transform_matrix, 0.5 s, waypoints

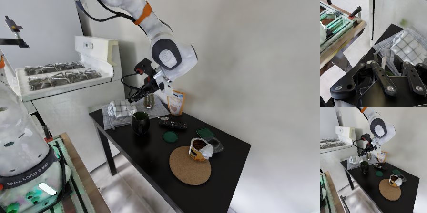R 398 32 220, -43 62 -65, 81 58 1, 36. Camera 107 -432 510, 62 58 -53, 70 -71 3
matrix: -0.385 0.815 -0.434 0.398 0.530 0.580 0.618 0.032 0.756 0.008 -0.655 0.220; gripper: 0.036

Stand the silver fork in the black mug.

done
